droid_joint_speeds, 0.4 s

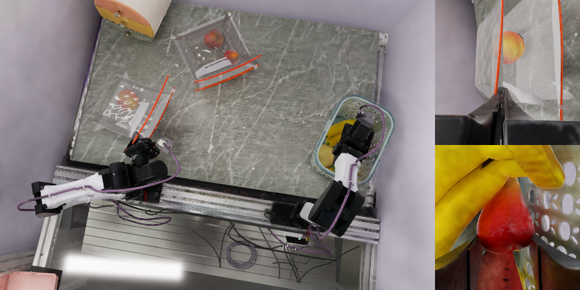R joints -21 86 40 -7 16 -15, 290 -474 42, 45 -47 -76, -28 -88 38, 50. L joints -67 29 33 -60 -65 -2, 172 289 181, 93 13 -35, -18 -67 -72, 2. Camera -52 -11 1371, 19 3 -98, 17 -99 0

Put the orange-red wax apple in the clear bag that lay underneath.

[0.01, 0.00, -0.01, 0.01, 0.01, 0.00, 0.52, 0.00, 0.00, 0.00, 0.00, 0.00, 0.00, 0.99]
